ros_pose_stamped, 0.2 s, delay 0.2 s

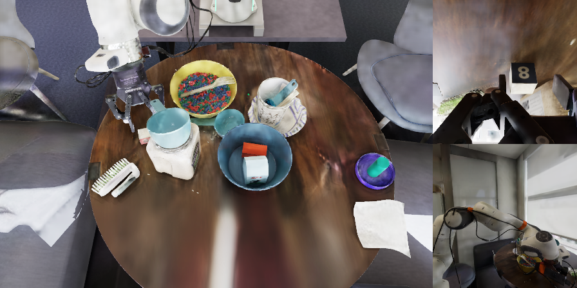R 672 -248 35, 54 15 -83, -26 96 0, 57. Camera 1109 -60 798, -45 0 -89, -1 100 0
pose: {position: {x: 0.6723, y: -0.2476, z: 0.0348}, orientation: {x: -0.127, y: 0.947, z: 0.041, w: 0.293}}
gripper: {position: 0.0570}

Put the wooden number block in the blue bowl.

pose: {position: {x: 0.6855, y: -0.2499, z: 0.0218}, orientation: {x: -0.129, y: 0.945, z: 0.042, w: 0.297}}
gripper: {position: 0.0410}
